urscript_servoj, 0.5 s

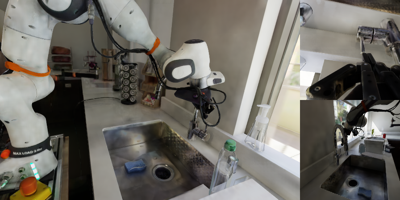R joints -28 20 13 -109 7 151 -31, 697 -182 186, 40 3 -91, -13 99 -2, 4. Camera 169 -626 455, 44 84 -31, 89 -45 6
servoj([-0.4953, 0.3456, 0.2301, -1.9004, 0.1269, 2.6426, -0.5385])
rq_move(243)

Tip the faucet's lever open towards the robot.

servoj([-0.4877, 0.4760, 0.2420, -1.7070, 0.1294, 2.5757, -0.5704])
rq_move(255)
